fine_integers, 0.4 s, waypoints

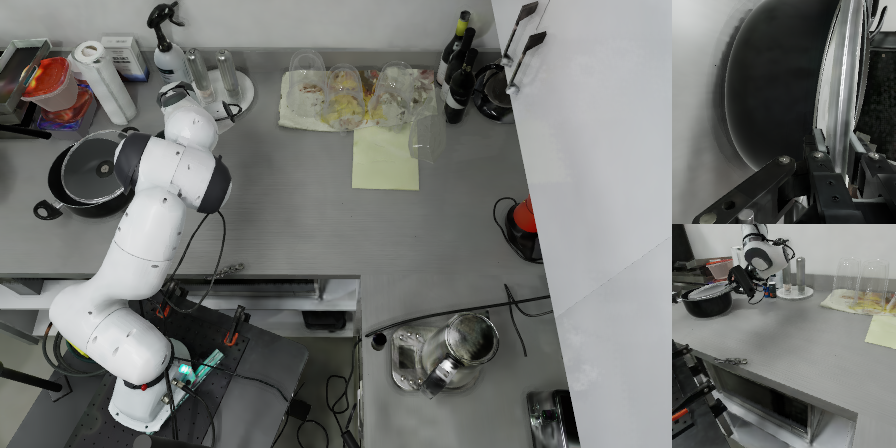R 489 362 125, -49 76 -42, -23 36 91, 16. Camera -71 -490 1360, 42 16 -89, 36 -93 0
48945,36188,12519,6753,-23290,-14792,1615

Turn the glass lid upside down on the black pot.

48635,35965,12388,6780,-23126,-14970,3
